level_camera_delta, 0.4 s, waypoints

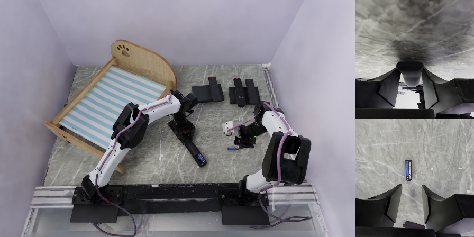R 295 899 397, -45 89 1, -3 -2 100, 40. L 56 942 430, 13 97 -20, 85 -1 52, 41. Camera 958, 1 86 50, 100 -2 0

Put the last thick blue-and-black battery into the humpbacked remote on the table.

R490517490498496506501 L501500500500500500459
